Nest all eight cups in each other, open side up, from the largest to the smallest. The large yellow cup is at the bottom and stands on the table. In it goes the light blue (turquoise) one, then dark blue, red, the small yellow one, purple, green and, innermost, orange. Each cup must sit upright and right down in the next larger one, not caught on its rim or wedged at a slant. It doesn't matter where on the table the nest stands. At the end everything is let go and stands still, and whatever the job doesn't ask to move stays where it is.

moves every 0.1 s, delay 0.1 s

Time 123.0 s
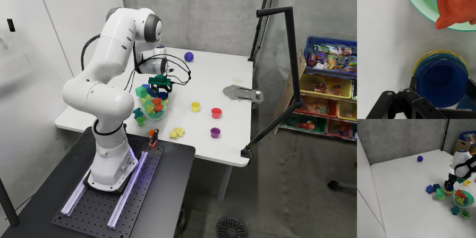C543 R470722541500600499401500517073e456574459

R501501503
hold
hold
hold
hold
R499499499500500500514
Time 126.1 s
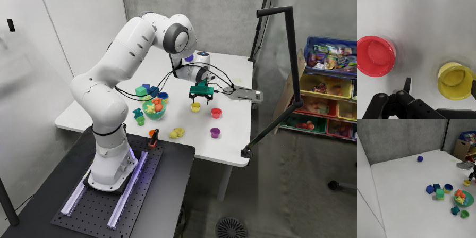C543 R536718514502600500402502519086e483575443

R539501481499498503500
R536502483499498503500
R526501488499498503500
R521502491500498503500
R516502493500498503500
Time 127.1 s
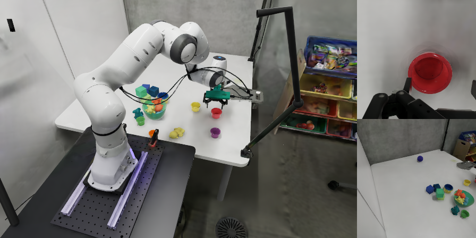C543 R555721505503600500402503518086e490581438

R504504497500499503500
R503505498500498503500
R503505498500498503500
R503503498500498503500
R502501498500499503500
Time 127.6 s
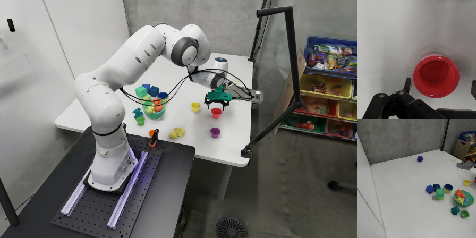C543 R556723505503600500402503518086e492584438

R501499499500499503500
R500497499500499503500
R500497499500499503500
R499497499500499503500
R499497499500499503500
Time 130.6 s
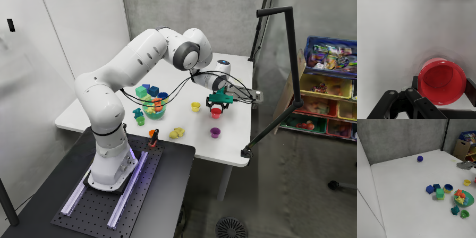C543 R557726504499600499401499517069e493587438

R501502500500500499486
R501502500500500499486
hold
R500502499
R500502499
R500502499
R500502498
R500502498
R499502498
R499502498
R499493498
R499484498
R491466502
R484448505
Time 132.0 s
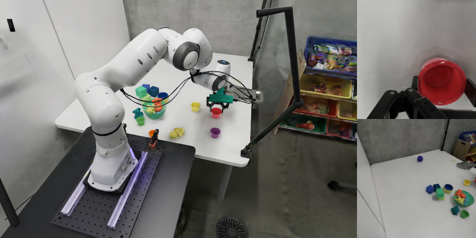C543 R558726505500600500401500517069e492585438

R471444509
R459445511
R449453511498502502490
R456465504498502503490
R455474504498502503490
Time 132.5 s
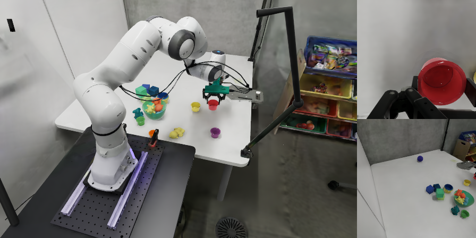C543 R550713511502600501401502515069e488577439

R454479505498503503490
R450482508499503502490
R458483507499503502490
R457483508
R456483509
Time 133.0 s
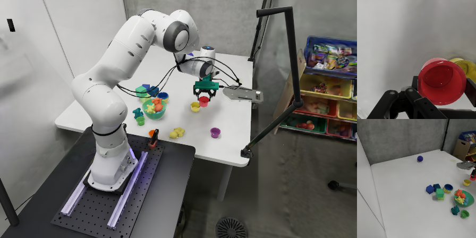C543 R535711516501600500401501515069e482572442

R452484512
R461484508
R459484509
R458484509
R453485511
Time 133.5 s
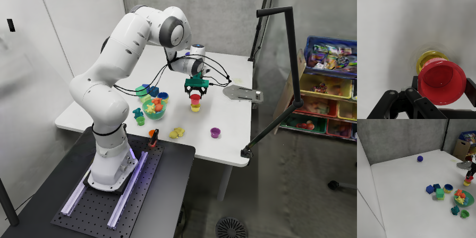C543 R522711522500600500401500515069e476569445

R461485508
R460485509
R459484509
R455484511
R462485507
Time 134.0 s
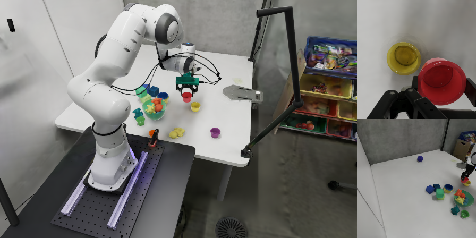C543 R508711528500600500401500515069e471568448

R461485508
R459485509
R455485511
R463485507
R462486508
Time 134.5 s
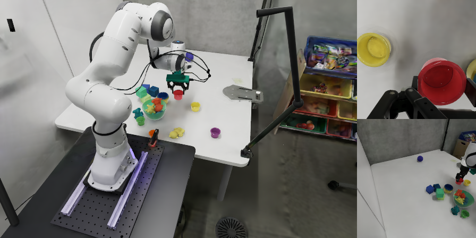C543 R494711534500600500401500515069e465567451

R461486508
R459487510
R465487507
R468488506
R473489505
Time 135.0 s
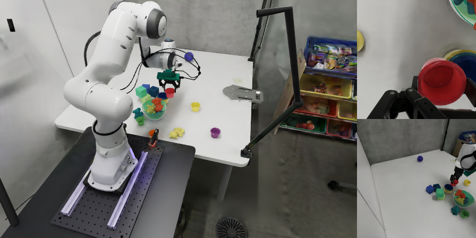C543 R482711539500600500401500515069e460567453

R477489504
R480490504
R482490503
R486491502
R488492502
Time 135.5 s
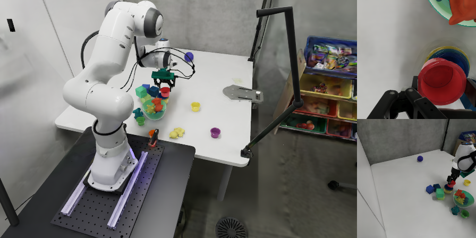C543 R474711541500600500401500516069e457567455

R489494502
R490496502
R490497502
R491498502
R494497502
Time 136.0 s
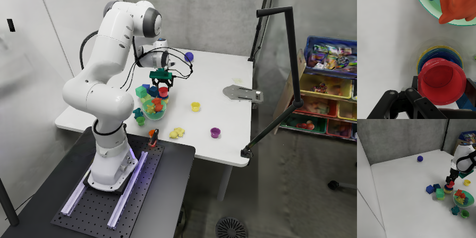C543 R472711542499600500401499516069e456568456

R496496502
R497495502
R498494502
R498494502
R498494501
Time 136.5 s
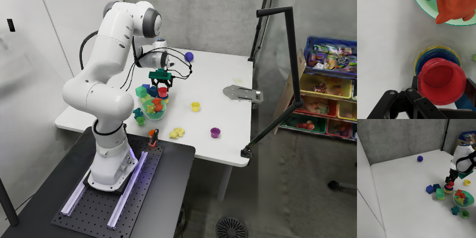C543 R471711542499600500401500516069e456568456

R498495500
R498496498
R499497497
R500497496
R501497496
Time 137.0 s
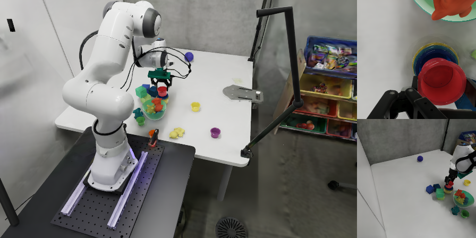C543 R470711543500600500401500517069e456568456

R501497497
R501497498
R500497498
R500498499
hold
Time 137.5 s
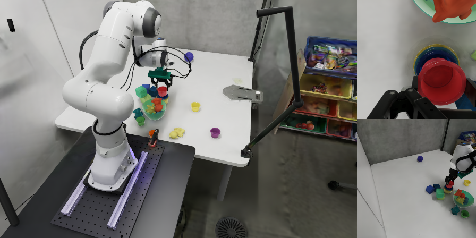C543 R471710542500600499402500517069e456567456

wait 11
R500502502
R501504505
R501507505
R501511506
R501516506
R501521506
R501524507
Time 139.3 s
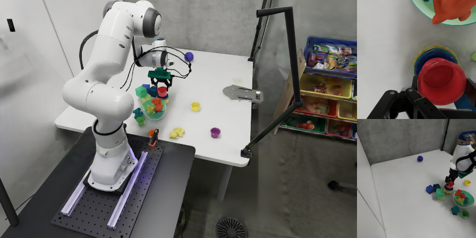C543 R470711541500600498402500517069e456568456

R502524509
R503521511
R503521511
R502523509
R502523508
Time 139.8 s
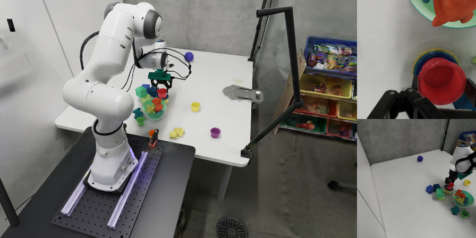C543 R470714541499600497401500517069e456570457

R502523507
R503521507
R504517508503500499490
R505514509503500498490
R505512509503500498490
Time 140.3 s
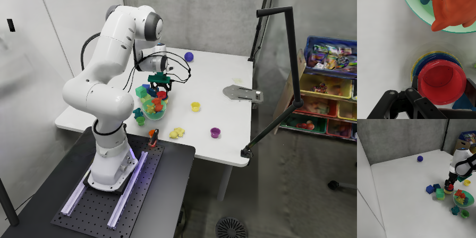C543 R469718540499600497401499517069e457572458

R505510509
R505510509
R505509509
R504509507
R502507506
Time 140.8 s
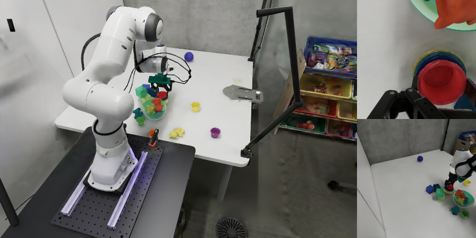C543 R470720541499600499401500517069e457573458

R501504505
R500501504
hold
hold
hold
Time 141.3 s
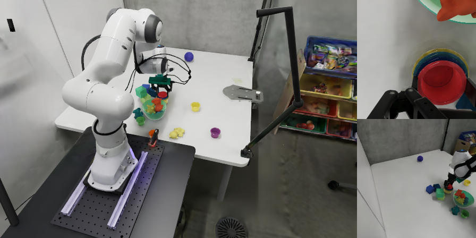C543 R470721542500600500401500516069e456574459

R500500498
R500500498
R500500498
R500500498
R500500498
R500500498
hold
R500499498499500500514
R500498498499500500514
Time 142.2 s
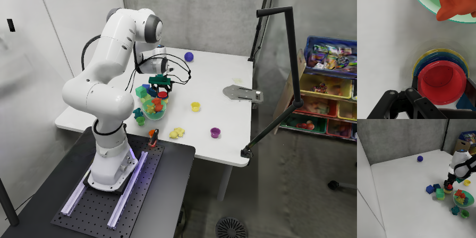C543 R470721542500600500401500517069e456574459

R503494497499500500514
R506489495499500500506
R519487490499501501500
R532485485499502501500
R531485485
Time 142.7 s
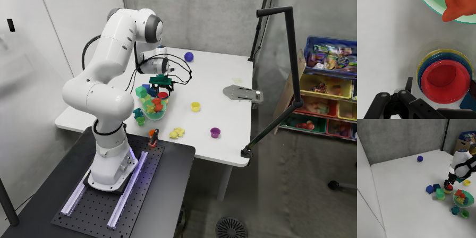C543 R473721542501600500402501518083e457574459

R535486481499502501500
R535488479499503501500
R534489478499503501500
R536489477499504501500
R537489477499505502500
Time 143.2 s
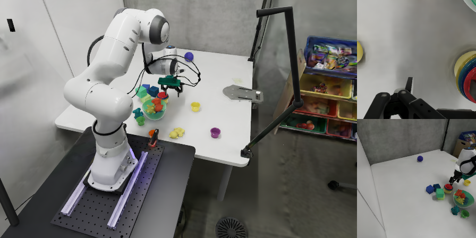C543 R489720537502600500403502526083e463574456

R535489478499505502500
R536489478500505503500
R536489478500506503500
R534490480500506503500
R536491481500505503500
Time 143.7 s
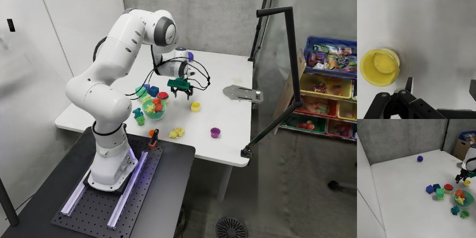C543 R507719529502600500407502536083e470574452

R534493483500504503500
R531494486500503503500
R522495491500502503500
R517498494500501503500
R513501496
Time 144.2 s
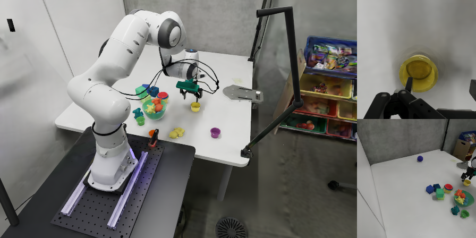C543 R519719523503600500409502542083e475574449

R512504497500500503500
R511505498500500503500
R510505498500499503500
R507503500500499503500
R504504501500499503500
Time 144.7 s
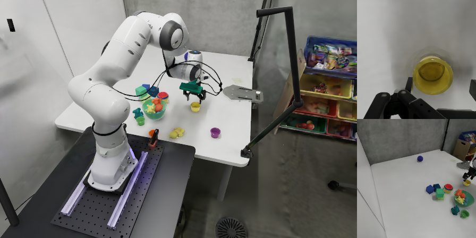C543 R524720521503600499410503543083e477575448

R502505502500499503500
R502507502500498503500
R502507502501498503500
R501504502501498503500
R501502503501499503500
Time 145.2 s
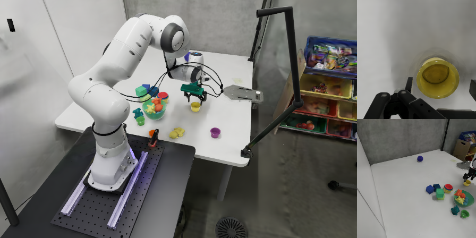C543 R525723520502600499410503543083e478577449

R500499504501499503500
R500498504501499503500
R499498504501498503500
R499499504501498503500
R499499503501498503500
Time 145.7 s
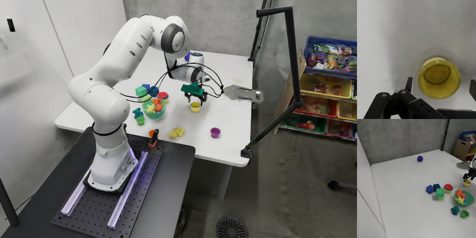C543 R525723520502600499410502543083e478578449

R499500502
R498500501
R498500501
R498500501
hold
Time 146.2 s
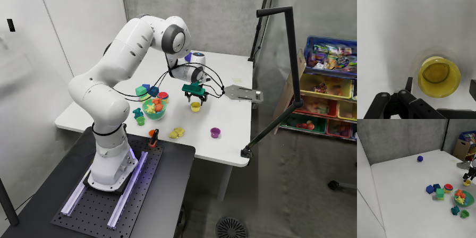C543 R525723521500600500409500541083e479578448

hold
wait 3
R502503500
R503506501
R503508501
R502509500
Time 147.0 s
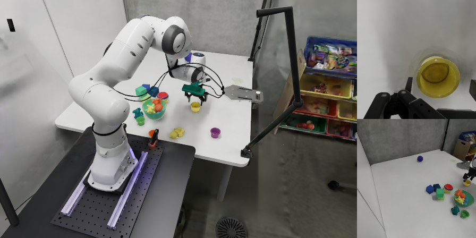C543 R525723521499600500409499542083e479579448

R500509498
R500507498
R500504499
R501502500
R502501501
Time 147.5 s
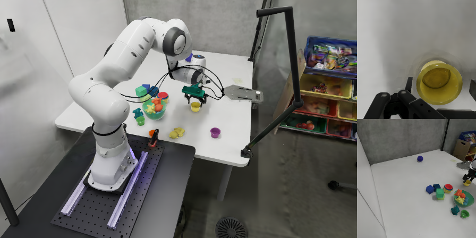C543 R525726520498600499409499542083e480580449

R502500501
R502500501
R502500501
R502501501501500498468
R502502501501500498468
R501502500500500499471
R501502499500500499481
